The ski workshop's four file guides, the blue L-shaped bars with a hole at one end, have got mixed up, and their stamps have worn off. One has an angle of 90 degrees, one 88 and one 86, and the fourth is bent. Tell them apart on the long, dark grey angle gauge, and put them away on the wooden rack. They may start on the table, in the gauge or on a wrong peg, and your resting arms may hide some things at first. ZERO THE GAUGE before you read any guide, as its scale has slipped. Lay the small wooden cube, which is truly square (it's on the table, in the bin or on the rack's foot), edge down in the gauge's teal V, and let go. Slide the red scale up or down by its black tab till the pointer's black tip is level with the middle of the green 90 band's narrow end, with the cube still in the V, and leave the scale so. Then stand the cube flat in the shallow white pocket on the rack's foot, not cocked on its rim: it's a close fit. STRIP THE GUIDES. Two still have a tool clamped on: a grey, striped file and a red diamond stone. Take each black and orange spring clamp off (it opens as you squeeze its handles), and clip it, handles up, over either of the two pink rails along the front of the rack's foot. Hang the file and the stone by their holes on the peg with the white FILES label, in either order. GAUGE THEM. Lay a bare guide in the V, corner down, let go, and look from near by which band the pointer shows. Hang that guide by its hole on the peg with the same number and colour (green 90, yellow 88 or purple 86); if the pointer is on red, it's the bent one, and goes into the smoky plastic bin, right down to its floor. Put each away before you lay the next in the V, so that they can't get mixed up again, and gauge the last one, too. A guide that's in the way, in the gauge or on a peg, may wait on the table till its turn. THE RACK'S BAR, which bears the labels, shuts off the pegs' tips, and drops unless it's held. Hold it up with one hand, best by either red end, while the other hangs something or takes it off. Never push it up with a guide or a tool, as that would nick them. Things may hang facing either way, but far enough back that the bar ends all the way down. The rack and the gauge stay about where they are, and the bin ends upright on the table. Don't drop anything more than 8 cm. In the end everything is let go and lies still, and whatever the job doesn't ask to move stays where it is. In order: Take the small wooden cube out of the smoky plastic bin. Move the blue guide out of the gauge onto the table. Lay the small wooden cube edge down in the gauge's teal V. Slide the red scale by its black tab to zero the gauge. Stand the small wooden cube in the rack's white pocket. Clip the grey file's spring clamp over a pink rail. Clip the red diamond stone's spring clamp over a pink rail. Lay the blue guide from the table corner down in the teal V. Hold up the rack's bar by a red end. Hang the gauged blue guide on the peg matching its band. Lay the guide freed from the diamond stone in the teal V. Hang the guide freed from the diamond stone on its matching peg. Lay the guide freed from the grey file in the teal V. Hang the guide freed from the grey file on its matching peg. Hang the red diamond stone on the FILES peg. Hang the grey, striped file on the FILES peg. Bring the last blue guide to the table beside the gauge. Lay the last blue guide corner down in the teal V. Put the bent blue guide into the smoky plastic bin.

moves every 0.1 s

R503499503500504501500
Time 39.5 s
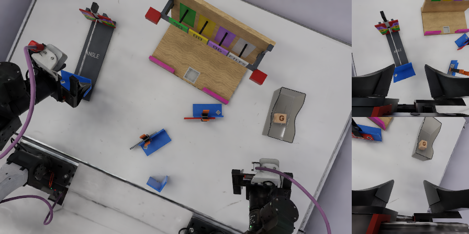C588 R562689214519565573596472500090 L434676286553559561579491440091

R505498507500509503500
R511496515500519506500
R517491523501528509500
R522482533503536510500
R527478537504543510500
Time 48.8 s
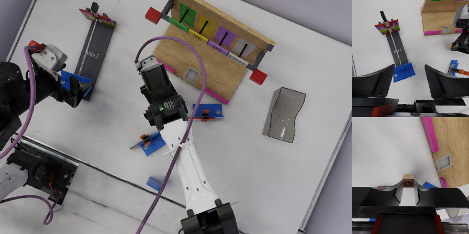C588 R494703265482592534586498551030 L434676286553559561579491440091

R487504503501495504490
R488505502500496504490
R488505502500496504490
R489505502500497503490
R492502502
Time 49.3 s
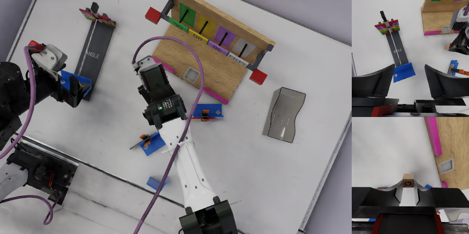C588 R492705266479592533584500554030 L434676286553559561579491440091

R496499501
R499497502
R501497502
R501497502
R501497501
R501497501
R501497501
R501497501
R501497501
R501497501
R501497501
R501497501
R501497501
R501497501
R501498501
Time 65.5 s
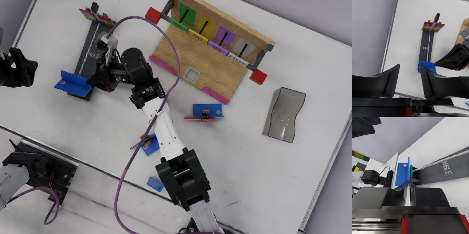C588 R434699281403515517523568570005 L403667294515564576598499481061

R506479498500501499496
R508472498501503499496
R514470497502507496496
R519468497504512494496
R528468500507521490496
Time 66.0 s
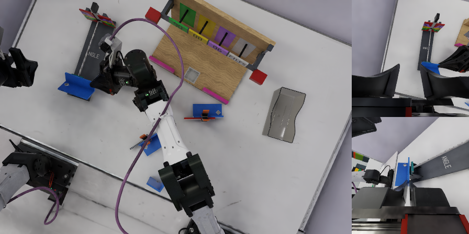C588 R438697279404519520528568568005 L403667294515564576598499481061

R535469504511529487496
R542470508515538483496
R546469512518543481496
R541470513521548479496
R538472517524552477496
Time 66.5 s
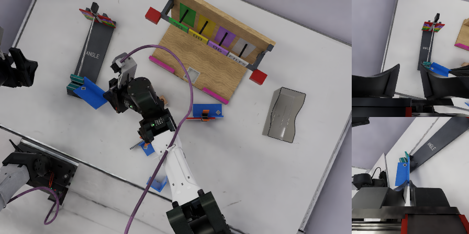C588 R449696271422538550563555556005 L403667294515564576598499481061

R533474517525555476496
R526470512526554477496
R522471507527554478496
R524473505527555480496
R529480505527555482496
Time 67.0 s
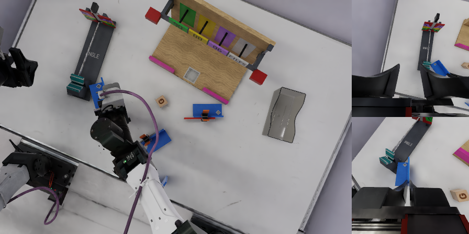C588 R450701266468545583595517527005 L403667294515564576598499481061

R534488505526556484496
R534497505523552486496
R531499504522547488496
R528489503520540492496
R526481502519534495496
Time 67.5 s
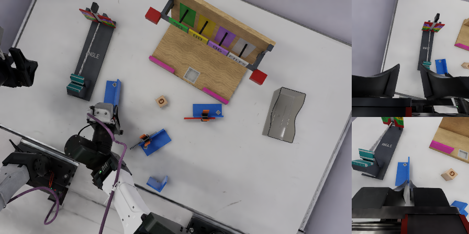C588 R453709265512533594599495489005 L403667294515564576598499481061

R524479502515526498496
R521478503513520499496
R517477503512516500496
R513476504511513501496
R511477504511512501496
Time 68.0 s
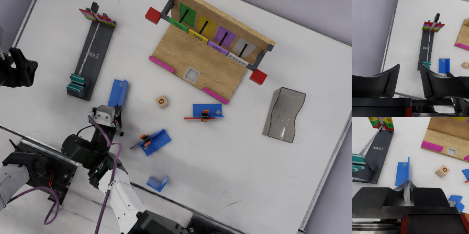C588 R456709264523529593597493478005 L403667294515564576598499481061

R510477504511511502496
R510478503510511501496
R509482502508509501496
R508484502507507500496
R507489501505505499496
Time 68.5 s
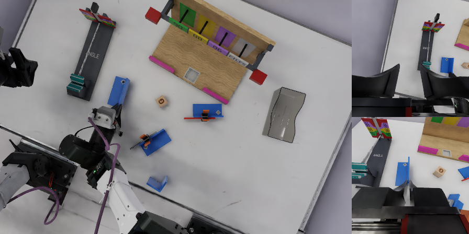C588 R458705266529524593596496471005 L403667294515564576598499481061

R506491500504504499496
R504494500502502500496
R502496500
R500497500
R500498500
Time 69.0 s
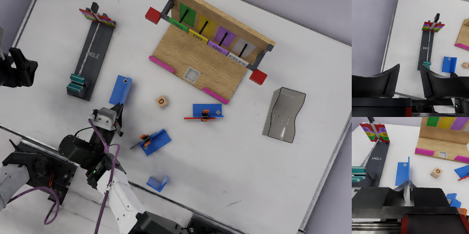C588 R459704266532521592595496468005 L403667294515564576598499481061

R500498500
hold
R500498500
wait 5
R500502499
R500503499
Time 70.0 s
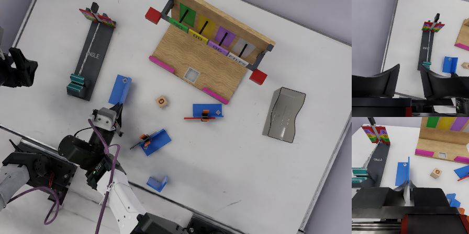C588 R459703266532521593595496468005 L403667294515564576598499481061

R500503500
R500503500
R500502500
R500502500
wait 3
R500507500
R500514499
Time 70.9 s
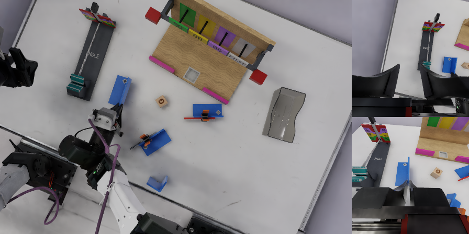C588 R459703266531521593595496469005 L403667294515564576598499481061

R500520499499500499496
R500525499
R500524499
R500524499
R501524498497500498496
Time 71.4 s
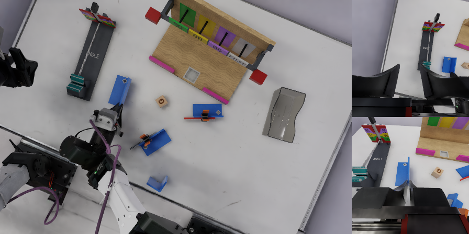C588 R458704266531521593595498469005 L403667294515564576598499481061

R501522498497500498496
R501522498497500498522
R501521498497500497522
R501520498497500497519
R501515499498500498500
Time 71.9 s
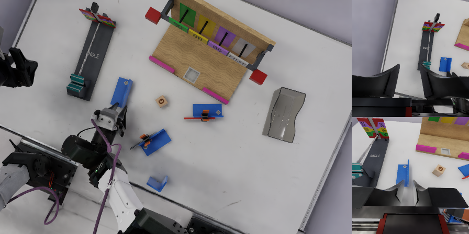C588 R459709265531522592595496469025 L403667294515564576598499481061

R500507499
hold
R499498500
R499498500
R499498500
R499498500
R499498500
R499498500
R499498500
hold
hold
hold
R499498500
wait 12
R498493495
R496487489
R495478485
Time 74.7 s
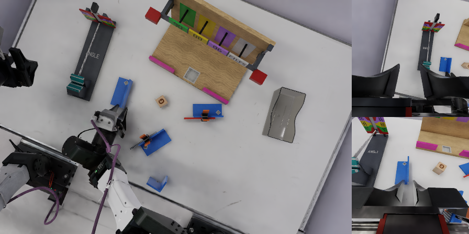C588 R458710263530524592595494470025 L403667294515564576598499481061

R496468484
R499454488 L511504498500503500500
R503446492502503501500 L523508495499506500500
R510442494501503500500 L541515490499510501500
R516443493 L553521485498513501500
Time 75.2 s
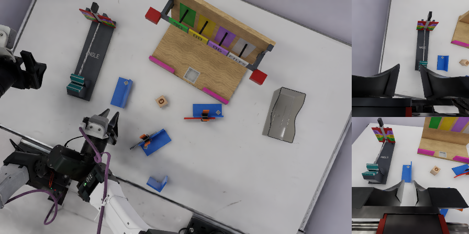C588 R455694260528524593596498472025 L411669292521564574596500473061

R531451492498501498500 L564527482497515501500
R541459492496499498500 L570528481498516500500
R559464492493496498500 L575530482498516500494
R572470492490493497500 L576533483498516500494
R583478492487491496500 L576532484498515501494
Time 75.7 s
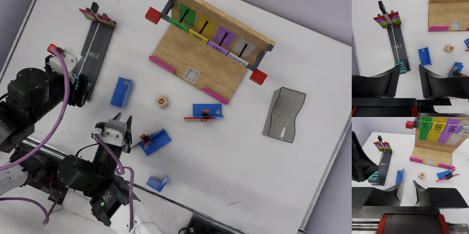C588 R471675256524528593597501475025 L441680282540568562584501446056

R584484491486489497500 L577530485499515500500
R582498487485488497500 L578528485499515500500
R580511485484487497500 L580525486500516499500
R578522483483486496516 L579517489501515497500
R576526483483485497516 L579510492502515495500
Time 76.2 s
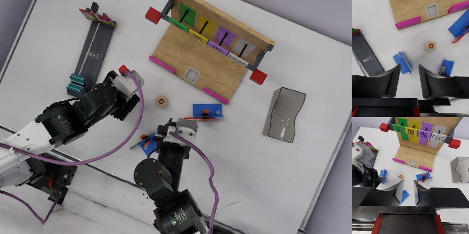C588 R506669251517540590598502481035 L470695273550573547568501426055

R570526483483485498522 L568505494502513494500
R563524483484485499512 L559503495502511495500
R550523485486485499510 L547502494501510496500
R540524486487485499500 L542502494500509497500
R527522488489486499500 L529499495500507497500
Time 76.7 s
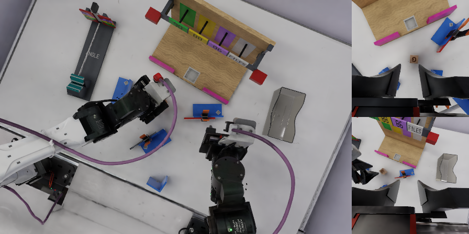C588 R532672246511552585599501487053 L488699271557571541559500419055

R519520490491488499500 L519498497500505498500
R509515493494490499500 L510496498501504498500
R503512495496492499500 L508496499501503499500
R500510497497494499500 L508496499501503499500
R500509498498496499500 L507496499500503499500
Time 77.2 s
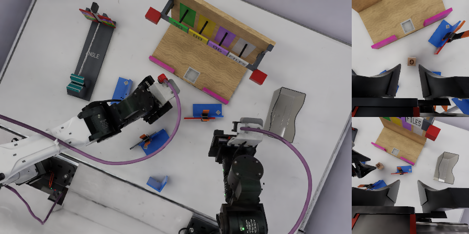C588 R535674244504556583600501495053 L490698271558571540557500418055

R502509498498497499500 L506497499
R503508499 L504499499
R503508499 L502501499
R502506500 L500502499
R500503501
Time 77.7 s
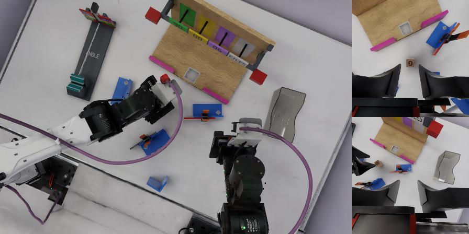C588 R536676243503558582600500497053 L492698270560570539555499417055

R500501502
R501500502
R500500502
R501500502
R500500502
R500500502
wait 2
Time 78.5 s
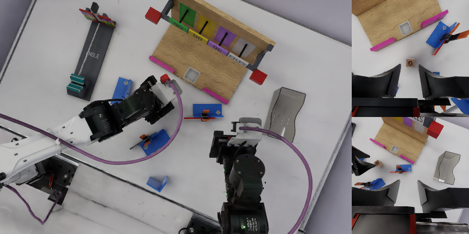C588 R536676243502558582600500497053 L492698270560570539555499417055

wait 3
L500507500
L500515499
L500523499500501500500
L499531499
L497535497
